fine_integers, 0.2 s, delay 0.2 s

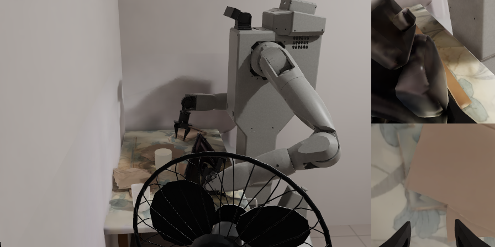R 361 -257 76, 21 17 -96, 98 -5 20, 43. L 250 257 107, -27 -92 -27, -91 34 -25, 25. Camera 551 1733 893, -10 -93 -34, -99 11 0
36134,-25727,7607,22196,21488,4168,4280,24978,25747,10701,9740,-17301,10532,2508

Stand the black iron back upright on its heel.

36309,-25964,7678,22210,21474,4180,4370,26648,25303,9606,9525,-17289,11366,0
